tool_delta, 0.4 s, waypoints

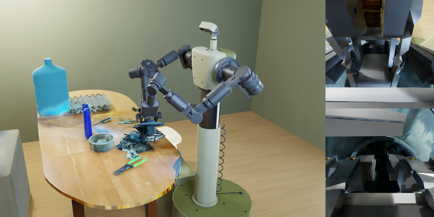R -86 711 1631, 8 87 -49, -15 50 85, 17. L -87 685 1657, -11 77 63, 99 0 17, 73. Camera 871, 0 34 94, 100 0 0

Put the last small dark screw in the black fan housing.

R499500481500500500501 L497500500500500500459
